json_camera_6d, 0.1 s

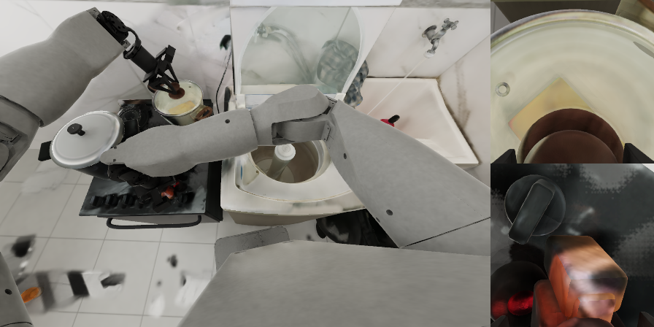R -289 86 564, 0 41 91, -84 49 -22, 65. L -271 -295 603, 49 36 79, 1 91 -42, 55. Base. Head -12 66. Camera 555, 1 -42 -91
{"right": {"position": [-0.289, 0.086, 0.564], "rotation": [0.540, 0.767, -0.347, -0.842, 0.492, -0.221], "gripper": 0.065}, "left": {"position": [-0.271, -0.295, 0.603], "rotation": [0.871, -0.208, -0.445, 0.005, 0.909, -0.416], "gripper": 0.055}, "base": [0.000, 0.000, 0.000], "head": [-0.205, 1.158]}

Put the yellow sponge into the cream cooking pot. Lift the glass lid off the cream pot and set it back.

{"right": {"position": [-0.290, 0.087, 0.564], "rotation": [0.542, 0.764, -0.350, -0.840, 0.493, -0.225], "gripper": 0.047}, "left": {"position": [-0.272, -0.300, 0.596], "rotation": [0.867, -0.210, -0.451, 0.007, 0.911, -0.411], "gripper": 0.085}, "base": [0.000, 0.000, 0.000], "head": [-0.205, 1.158]}
